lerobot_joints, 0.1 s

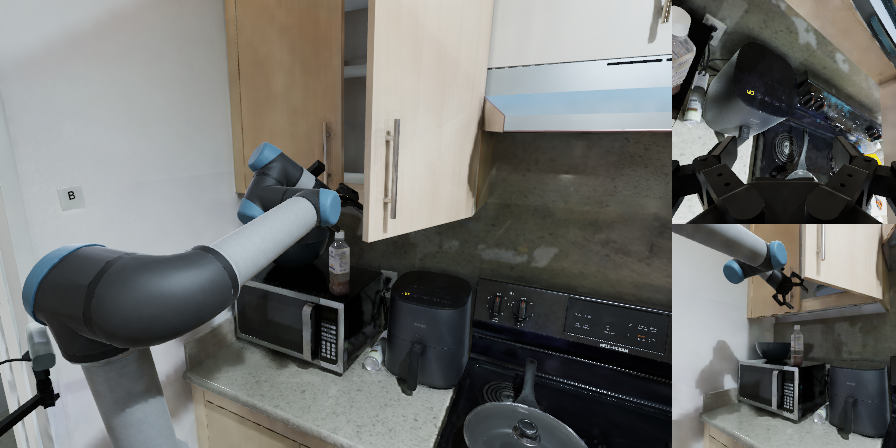R joints -187 -99 91 -128 -121 -25, 541 -58 580, 55 -58 -60, -13 -77 63, 85. Camera -410 -302 806, 93 28 -23, 28 -96 0
{"j1.pos": -186.7, "j2.pos": -98.9, "j3.pos": 90.8, "j4.pos": -127.8, "j5.pos": -121.2, "j6.pos": -25.4, "grip.pos": 100}

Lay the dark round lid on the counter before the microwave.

{"j1.pos": -180.9, "j2.pos": -93.5, "j3.pos": 82.9, "j4.pos": -140.1, "j5.pos": -130.9, "j6.pos": -39.8, "grip.pos": 100}
